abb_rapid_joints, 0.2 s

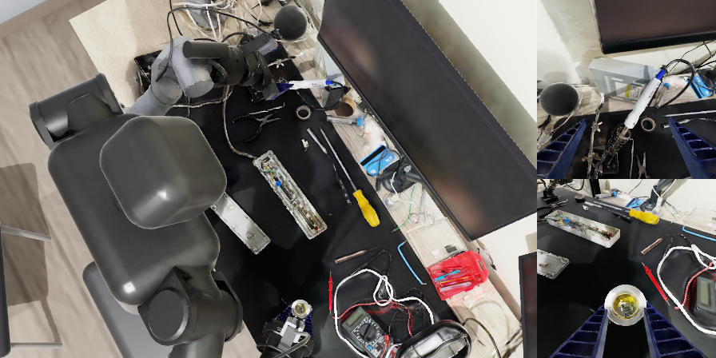R joints 53 -62 5 -114 11 -25 -51, 172 -305 76, 70 50 -51, 58 -82 0, 41. L joints -8 8 8 -138 16 84 91, 437 212 212, 80 -14 -58, -15 -99 4, 103. Camera 92 -287 1471, 13 21 -97, 85 -52 0
T_ROB_R: MoveAbsJ [52.9,-61.7,5.1,-114.3,11.3,-25.1,-50.6], vmax, fine, tool0;
T_ROB_R: g_MoveTo 40.5;
T_ROB_L: MoveAbsJ [-8.3,8.3,7.5,-138.0,15.6,84.2,91.3], vmax, fine, tool0;
T_ROB_L: g_MoveTo 103.4;

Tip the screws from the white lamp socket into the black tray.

T_ROB_R: MoveAbsJ [50.6,-63.5,8.3,-119.3,13.0,-20.8,-50.4], vmax, fine, tool0;
T_ROB_R: g_MoveTo 0.0;
